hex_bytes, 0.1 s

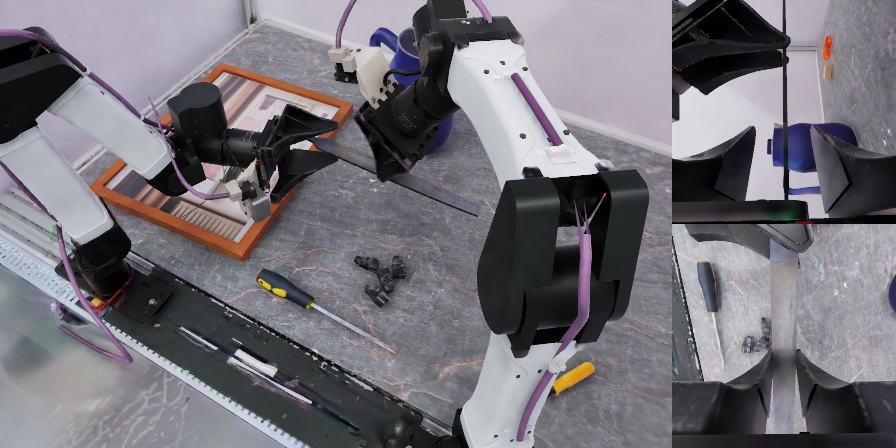R 69 520 517, -49 82 30, 54 1 84, 24. L -10 529 569, 97 -2 -22, 1 100 -2, 58. Camera 716, 0 78 62, 100 0 0

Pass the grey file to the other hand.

800800800800800800FFF8008008008008008005A9
